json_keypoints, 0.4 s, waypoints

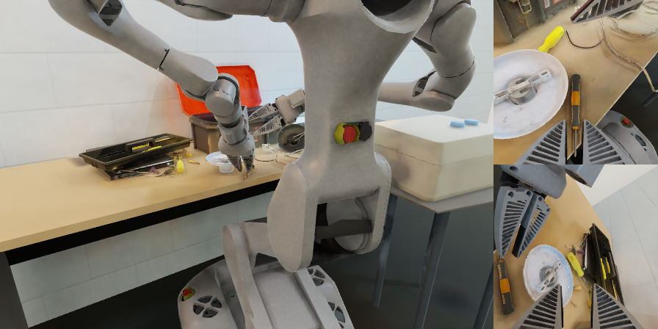R 513 -31 153, 22 87 -44, 54 27 80, 38. L 424 27 43, 50 -35 -79, -57 -82 0, 19. Camera -496 372 406, 88 -34 -34, -36 -93 0
{"right": {"points": [486.7, -135.8, 205.3, 497.6, -38.9, 129.5, 528.8, -23.5, 176.0]}, "left": {"points": [363.6, 69.1, 137.3, 412.8, 10.7, 42.6, 435.2, 42.9, 42.5]}}

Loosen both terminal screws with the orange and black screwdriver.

{"right": {"points": [486.6, -135.7, 205.4, 497.8, -38.8, 129.9, 528.7, -23.6, 175.9]}, "left": {"points": [377.9, 57.3, 111.0, 426.7, -1.3, 16.3, 449.1, 30.8, 16.2]}}
